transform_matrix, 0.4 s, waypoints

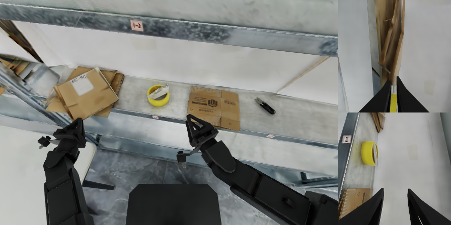R 438 -40 124, 86 52 -1, 0 1 100, 36. L 475 376 42, 99 -1 -14, 14 0 99, 8. Base. Camera 217 23 565, 49 1 -87, 0 -100 0
right matrix: -0.515 0.004 0.857 0.438 0.857 0.007 0.515 -0.040 -0.004 1.000 -0.007 0.124; gripper: 0.036
left matrix: 0.007 0.142 0.990 0.475 1.000 -0.004 -0.007 0.376 0.003 0.990 -0.142 0.042; gripper: 0.008
base: 0.000 0.000 0.000

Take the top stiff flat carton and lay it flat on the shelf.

right matrix: -0.515 0.004 0.857 0.438 0.857 0.007 0.515 -0.041 -0.004 1.000 -0.007 0.124
left matrix: 0.007 0.102 0.995 0.477 1.000 -0.003 -0.007 0.378 0.003 0.995 -0.102 0.052; gripper: 0.000
